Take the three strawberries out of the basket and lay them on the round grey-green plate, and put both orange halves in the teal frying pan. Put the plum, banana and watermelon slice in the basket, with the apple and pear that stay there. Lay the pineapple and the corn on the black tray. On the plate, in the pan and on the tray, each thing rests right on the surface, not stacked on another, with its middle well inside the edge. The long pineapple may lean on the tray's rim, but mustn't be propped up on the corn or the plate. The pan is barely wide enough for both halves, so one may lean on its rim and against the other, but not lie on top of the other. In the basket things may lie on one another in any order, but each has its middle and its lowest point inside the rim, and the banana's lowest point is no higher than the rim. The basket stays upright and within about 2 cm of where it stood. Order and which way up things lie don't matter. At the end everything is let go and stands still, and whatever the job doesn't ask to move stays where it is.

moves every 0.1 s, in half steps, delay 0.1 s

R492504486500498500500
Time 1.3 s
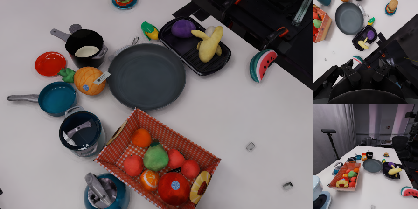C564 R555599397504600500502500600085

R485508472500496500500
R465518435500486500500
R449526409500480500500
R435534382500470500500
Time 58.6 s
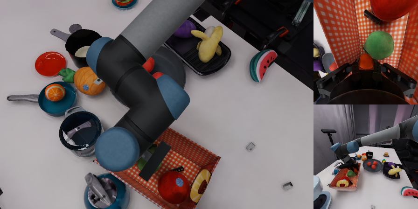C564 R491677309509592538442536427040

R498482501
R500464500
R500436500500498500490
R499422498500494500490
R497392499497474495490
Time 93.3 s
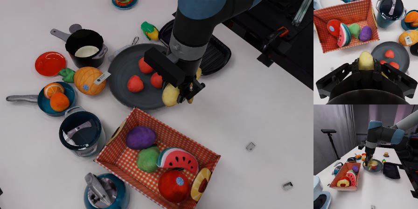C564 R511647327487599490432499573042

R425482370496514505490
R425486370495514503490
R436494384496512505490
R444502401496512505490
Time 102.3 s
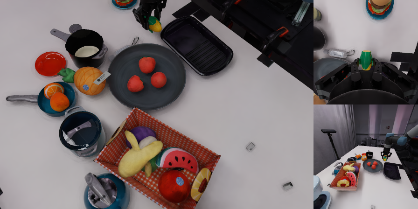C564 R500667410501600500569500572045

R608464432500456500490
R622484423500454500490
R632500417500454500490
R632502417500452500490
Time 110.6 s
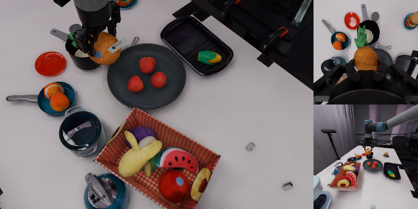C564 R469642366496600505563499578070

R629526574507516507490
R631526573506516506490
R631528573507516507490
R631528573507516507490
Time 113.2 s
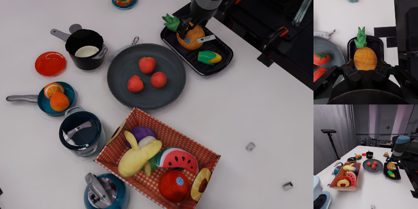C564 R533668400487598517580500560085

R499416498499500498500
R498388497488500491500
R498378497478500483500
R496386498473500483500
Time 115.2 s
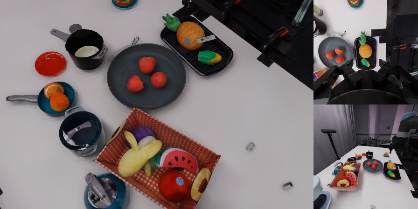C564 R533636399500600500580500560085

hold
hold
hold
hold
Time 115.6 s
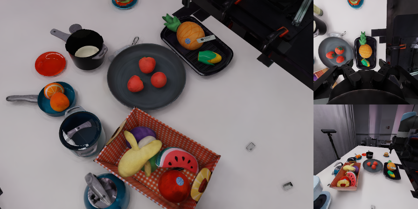C564 R533636399500600500580500560085

done
